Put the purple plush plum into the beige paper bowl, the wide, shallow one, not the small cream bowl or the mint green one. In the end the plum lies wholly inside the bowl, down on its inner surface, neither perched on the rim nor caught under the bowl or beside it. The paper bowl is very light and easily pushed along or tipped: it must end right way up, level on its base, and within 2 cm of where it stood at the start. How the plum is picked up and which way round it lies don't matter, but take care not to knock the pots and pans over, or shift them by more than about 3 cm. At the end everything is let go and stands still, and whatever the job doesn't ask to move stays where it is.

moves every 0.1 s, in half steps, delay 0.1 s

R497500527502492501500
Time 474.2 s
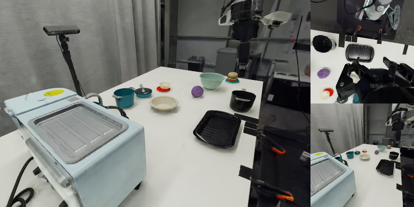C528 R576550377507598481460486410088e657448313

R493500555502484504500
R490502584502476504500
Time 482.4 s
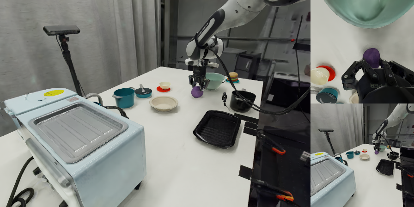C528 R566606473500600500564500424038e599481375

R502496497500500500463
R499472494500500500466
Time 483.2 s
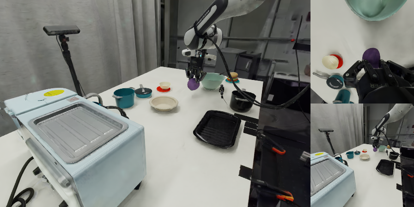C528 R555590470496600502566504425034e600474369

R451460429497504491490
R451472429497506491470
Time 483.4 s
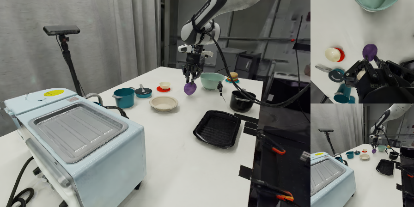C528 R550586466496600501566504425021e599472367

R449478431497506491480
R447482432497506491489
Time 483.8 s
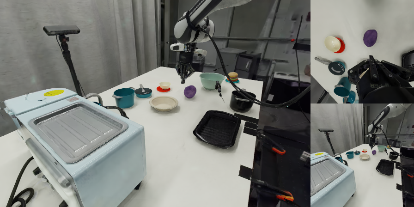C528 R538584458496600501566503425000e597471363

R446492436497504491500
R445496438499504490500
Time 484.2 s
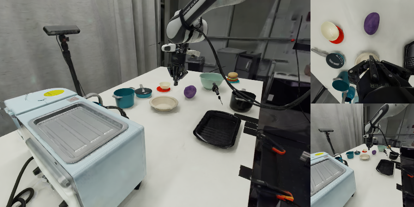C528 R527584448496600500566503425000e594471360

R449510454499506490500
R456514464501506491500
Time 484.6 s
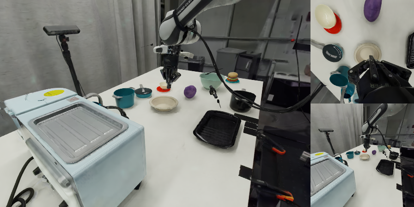C528 R518585441496600499566502425000e592471357

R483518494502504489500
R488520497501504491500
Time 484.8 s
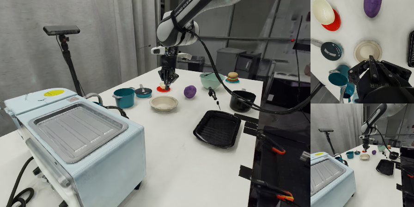C528 R516586439496600499566502425000e591472357

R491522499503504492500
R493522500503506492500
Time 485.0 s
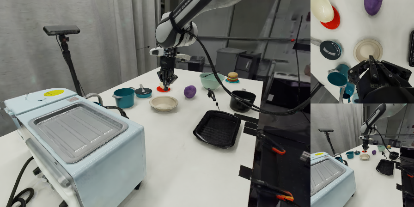C528 R515587439496600498566501425000e590473357

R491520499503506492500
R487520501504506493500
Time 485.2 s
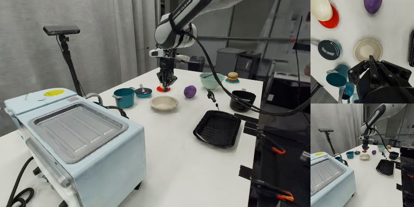C528 R515588438497600498566501425000e589473358

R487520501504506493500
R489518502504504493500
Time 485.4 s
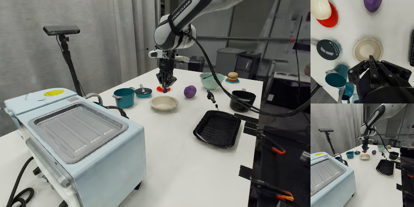C528 R514589437497600497566500425000e589474358

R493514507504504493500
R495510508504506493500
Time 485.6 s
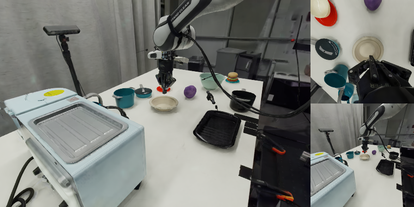C528 R513590437497600497566500425000e588474358

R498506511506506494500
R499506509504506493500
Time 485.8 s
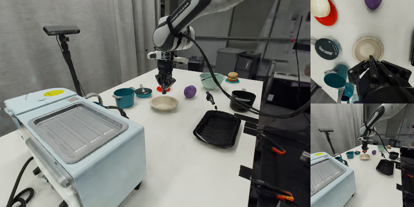C528 R513590437497600497566500425000e588474358

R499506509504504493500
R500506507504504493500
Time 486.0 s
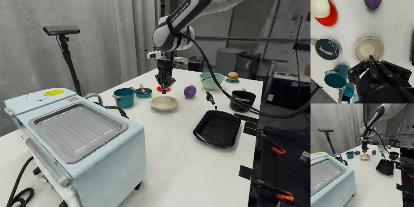C528 R513590437498600498565500424000e588475358

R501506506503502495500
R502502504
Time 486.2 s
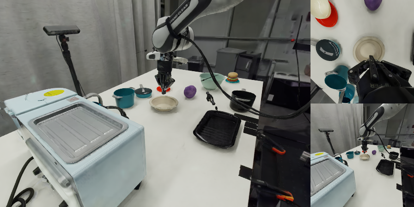C528 R513591437499600499565500424000e587475358

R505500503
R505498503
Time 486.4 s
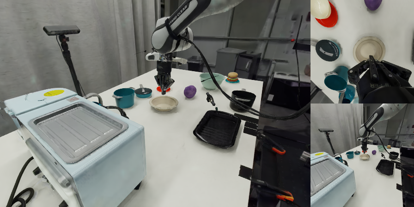C528 R513591438499600500565500424000e587476358

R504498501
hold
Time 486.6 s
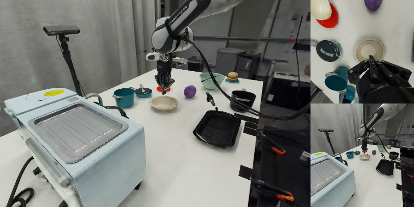C528 R513591438500600500564500423000e587476358

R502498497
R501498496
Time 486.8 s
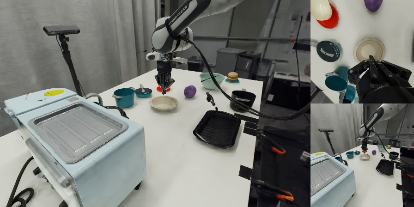C528 R513591438500600500564500424000e587476358

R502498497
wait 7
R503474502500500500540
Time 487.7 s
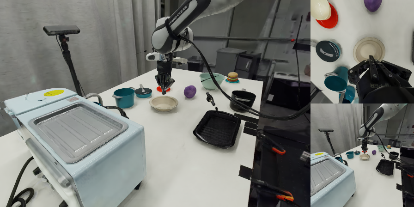C528 R513591438500600500564500424000e587476358

R508448505500500500540
R529420521500500500540
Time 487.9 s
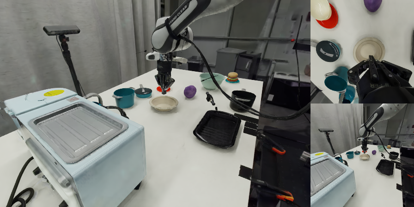C528 R513589438500600500564500424012e588475358

R551402536499500502540
R568414547499504502540
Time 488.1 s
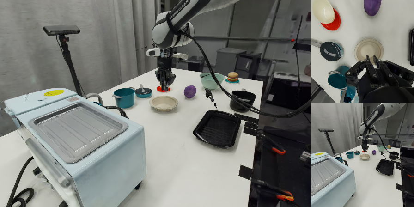C528 R516582441501600500564500423030e590473357

R576432552499504502540
R571454549499504502540
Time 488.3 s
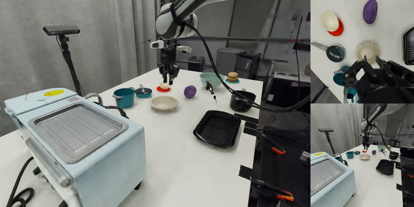C528 R521575445500600500562500421048e593470357

R570474546499504502539
R570486546499506502530
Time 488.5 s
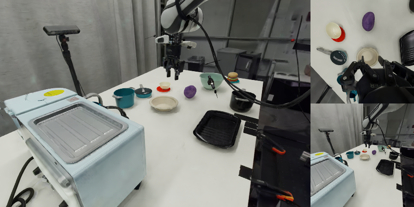C528 R527572450500600500560500420066e595469358

R569492545499506502521
R570498546499506502512
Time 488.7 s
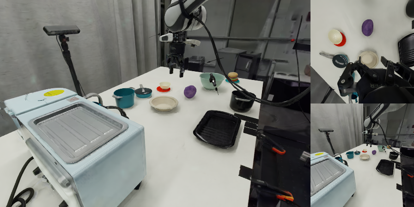C528 R532572454501600500557500418085e597469359

R571502549498504503500
R568506547498504503500
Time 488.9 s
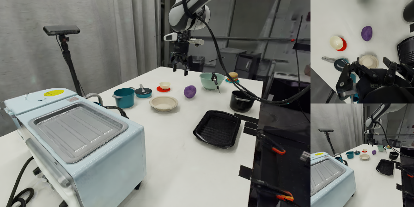C528 R538572458501600501555500417088e598469361

R564516544498504503500
R553526539498504503500
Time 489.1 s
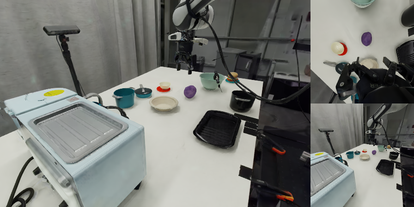C528 R544571462502600501554500416088e599469362

R542532535498504503500
R531536530497502505500
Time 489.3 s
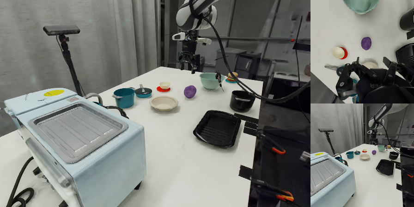C528 R549573465503600500552499415088e600469364

R518530524498502506500
R506530520500500507500
